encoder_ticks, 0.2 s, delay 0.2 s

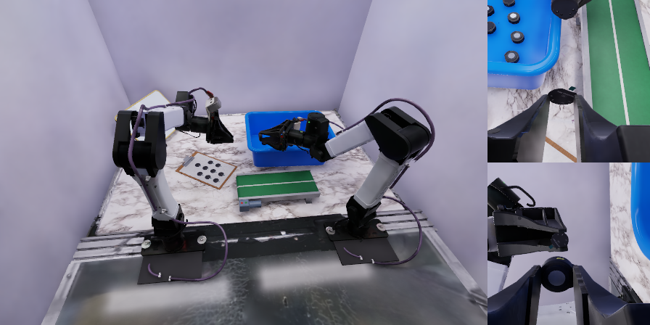R joints 26 87 32 50 -32 89, 304 -24 196, 53 84 -7, -7 -4 -100, 28. L joints -9 87 62 -27 76 48, 298 106 202, 1 -98 -20, -100 -2 7, 22. Camera -386 112 710, 73 -6 -68, -8 -100 0
2339,3039,2416,2622,1683,3061,28,1947,3041,2759,1742,2915,2589,22

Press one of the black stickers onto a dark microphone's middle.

2372,3027,2405,2719,1739,3131,15,1894,3013,2696,2109,2925,2294,12
